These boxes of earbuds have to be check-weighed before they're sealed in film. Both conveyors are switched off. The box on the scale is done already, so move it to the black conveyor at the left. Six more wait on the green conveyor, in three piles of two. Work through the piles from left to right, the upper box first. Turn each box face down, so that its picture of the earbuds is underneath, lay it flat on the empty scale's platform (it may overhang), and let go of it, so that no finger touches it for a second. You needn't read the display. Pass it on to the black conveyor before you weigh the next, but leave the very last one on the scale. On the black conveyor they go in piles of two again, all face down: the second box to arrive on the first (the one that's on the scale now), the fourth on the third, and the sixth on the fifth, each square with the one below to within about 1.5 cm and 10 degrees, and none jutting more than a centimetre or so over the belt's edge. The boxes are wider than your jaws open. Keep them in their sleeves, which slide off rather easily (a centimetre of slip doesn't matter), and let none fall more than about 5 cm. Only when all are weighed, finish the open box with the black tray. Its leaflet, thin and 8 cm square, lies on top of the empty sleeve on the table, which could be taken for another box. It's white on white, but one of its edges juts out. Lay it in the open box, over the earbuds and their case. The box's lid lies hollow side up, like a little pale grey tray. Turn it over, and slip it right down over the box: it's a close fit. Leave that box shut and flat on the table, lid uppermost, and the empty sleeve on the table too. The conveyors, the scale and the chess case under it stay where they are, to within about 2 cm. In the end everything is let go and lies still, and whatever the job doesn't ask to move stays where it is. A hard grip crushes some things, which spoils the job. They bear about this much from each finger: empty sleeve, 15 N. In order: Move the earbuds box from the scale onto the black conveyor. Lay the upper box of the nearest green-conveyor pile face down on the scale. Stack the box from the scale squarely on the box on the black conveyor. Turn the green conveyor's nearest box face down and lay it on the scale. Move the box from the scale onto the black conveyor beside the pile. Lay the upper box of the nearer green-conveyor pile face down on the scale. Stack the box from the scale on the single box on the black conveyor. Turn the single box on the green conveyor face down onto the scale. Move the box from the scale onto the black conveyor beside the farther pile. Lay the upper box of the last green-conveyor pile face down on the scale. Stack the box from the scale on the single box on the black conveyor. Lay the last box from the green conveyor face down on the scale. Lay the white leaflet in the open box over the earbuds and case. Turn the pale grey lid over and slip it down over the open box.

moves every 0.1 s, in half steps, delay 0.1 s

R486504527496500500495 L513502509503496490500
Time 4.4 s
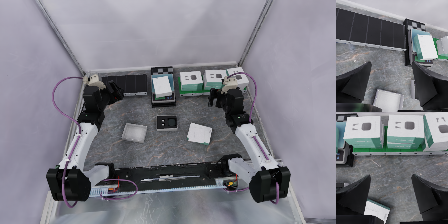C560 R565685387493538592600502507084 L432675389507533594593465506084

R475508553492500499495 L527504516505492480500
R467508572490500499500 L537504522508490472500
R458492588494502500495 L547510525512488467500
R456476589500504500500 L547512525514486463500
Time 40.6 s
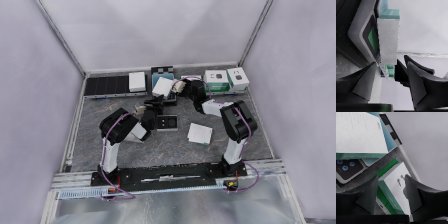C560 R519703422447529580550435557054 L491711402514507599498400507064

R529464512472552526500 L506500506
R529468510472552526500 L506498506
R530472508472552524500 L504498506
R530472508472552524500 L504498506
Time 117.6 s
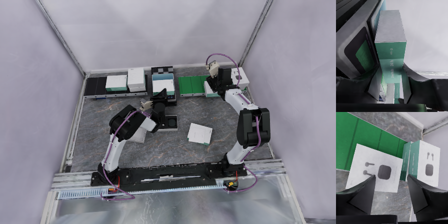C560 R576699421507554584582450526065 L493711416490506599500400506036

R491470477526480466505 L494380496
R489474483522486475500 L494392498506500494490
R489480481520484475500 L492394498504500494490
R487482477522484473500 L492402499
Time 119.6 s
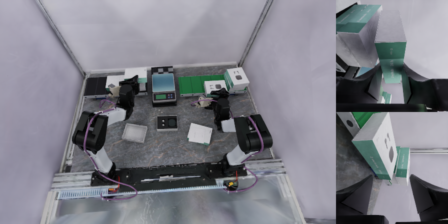C560 R576709407500524597516404523076 L451690423488517598500402517036

R486528501523480477506 L449462507508510497490
R488554503524478473505 L441462508506512496490
R492540496519482479500 L451460507508510497490
R490492495523486489500 L443458510510508499490
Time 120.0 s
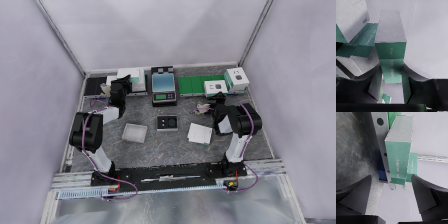C560 R576721408496522597503403522082 L440691425489520597499402520036

R484460497520488497500 L449452513510510499490
R484466493514490501500 L439450516510512499490
R489480491508492501500 L447450517512508501490
R491486489506494502500 L436454522510504503490
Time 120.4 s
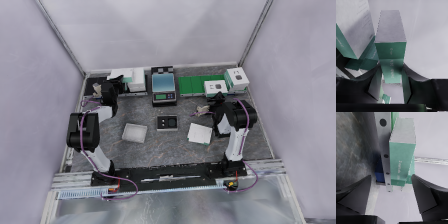C560 R575719408493515599499401515082 L429692426491522597497403522036

R493488492504496502500 L442456526510506503490
R494490494 L442460530510508503490
R496490498 L454464529510510501490
R498492500 L478486525508508501490
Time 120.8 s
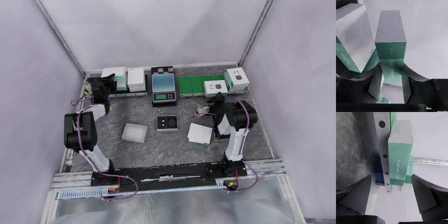C560 R574718407491514599499401514082 L416691428489523597497403523036

L507498522508510501490
L519500521508510502490
R498504500 L521496521510510503490
R500504500 L521486521514508503490
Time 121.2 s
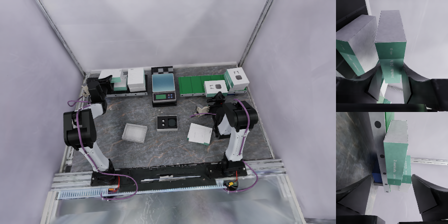C560 R574717407491513599499401513082 L414697428490528596496404528036

R500504500 L521480521516508503490
R502504500 L521478521516506503490
R500504500 L519480519516506503490
R502504500 L519480519516506503490
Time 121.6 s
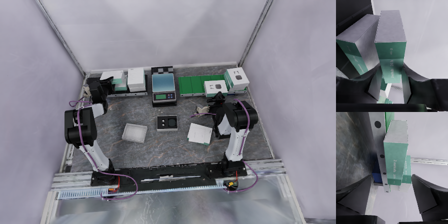C560 R574717407491513599499401513082 L415700429491529595496404528036

L517478517516506503490
L515476515516506501490
L515474513514506501490
L515474513514506501490
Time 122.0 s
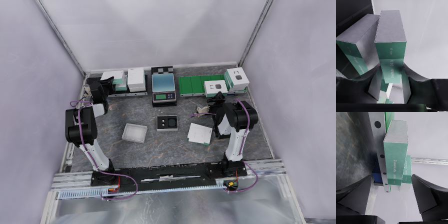C560 R574717407491513599499401513082 L415700430491528596497404527036

L515474513514506501490
L515474513514506501490
L515474511512504501490
L511474509510504501490
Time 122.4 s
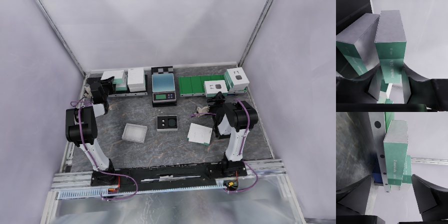C560 R574717407491513599499401513082 L416700430492526596497403526036

L506476506508502501490
L500482506506500500490
L496486506
L496490504
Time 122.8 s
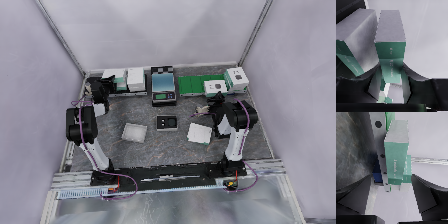C560 R574718407491513599499401513082 L418698431494523597498403523036

L496492504
L496494504
L496496502
hold
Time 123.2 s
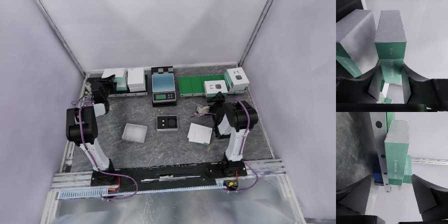C560 R574718407491513599499401513082 L418697431494522597498402522036

L496504500
L498504500
L498504500
L498504500
L498504500
L498504500
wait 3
R499500510502500500500 L500510498
R499498522506500500500 L500518496502500500490
R498498534508500501500 L502526496
R497496540510500501500 L502532494504498502490
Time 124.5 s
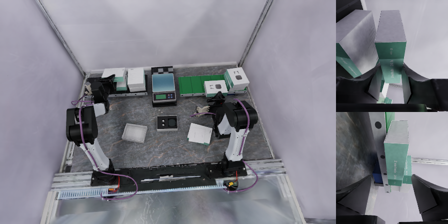C560 R574718409491513599499401513082 L417698432493522597498402521036

R498494528508498501500 L503528490
R498488524510498501500 L503520488
R499488522510498501500 L505516486
R500488526512500499500 L507516488
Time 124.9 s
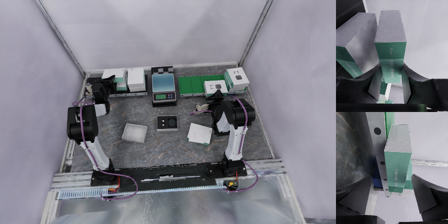C560 R573718412490511599500401511082 L417699432492520598498402520036

R503488522510500499500 L507518488
R503484520510500499500 L509520487
R505480518508500499500 L507520488
R505478520508502499500 L506514492
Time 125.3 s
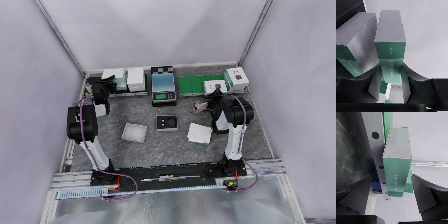C560 R573718415490509599500400509082 L417701431492520598498402520036

R505484518506502498500 L504504498
R505488512
R505494508
R504498506
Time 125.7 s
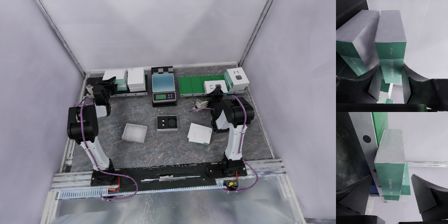C560 R573716417490507599500400507082 L418701430492520598498402520036

R504496506
R504496506
R504496504
R504498502
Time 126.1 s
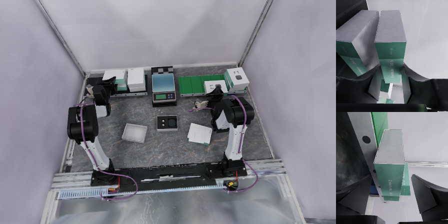C560 R573716417490507599500400507082 L418701430492520598498402520036

R504500500
hold
hold
hold
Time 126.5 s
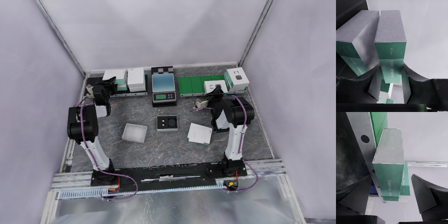C560 R573715418490507599499400507082 L418701430492520598499402520036

hold
R502502500500500500460 L500506500
R502502500500500502460 L502508500500502498490
R500502500500500502460 L502508500
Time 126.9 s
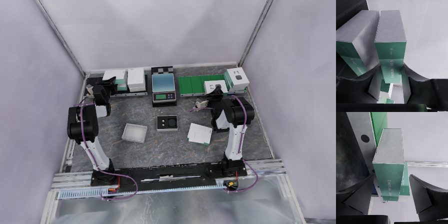C560 R573715418490507599499400507059 L418701430492520598499402520036

R498502500500500502460 L500504500
R498502500500498502460 L500500500500500498518
R498500500500498502464 L500500498500500498518
R498500500500498502464 L500500498500500498517
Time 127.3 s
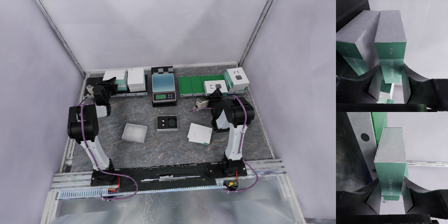C560 R574716418491507599499400507037 L418702431492520598499402519050

R498500500500500502464
L500504498
L500504498
L500504498
L500504498
L500504498
R496480500
R492460499
R486432499498492508490 L501502482494502500500
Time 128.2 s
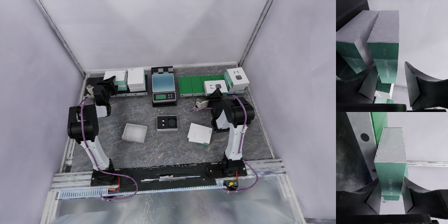C560 R574715418491507599499400507037 L418702431492519598499402519052

R482406497497484514490 L502502466490502499500
R482392497499480518490 L503500454486502499500
R462404496498474524490 L502486440484502501500
R450430497494470528490 L500482432482502501500
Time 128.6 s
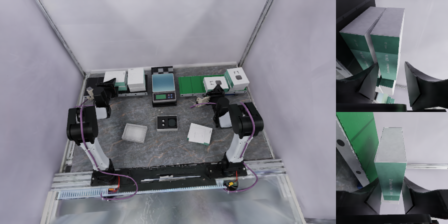C560 R571702417483508598507401509036 L419703425493525597497403524052

R432458496490466529490 L515472425490502501500
R420466495490466527490 L525470421496502502500
R424462495494470526490 L529480428498502502500
R412452494500470526490 L546496441502502502500
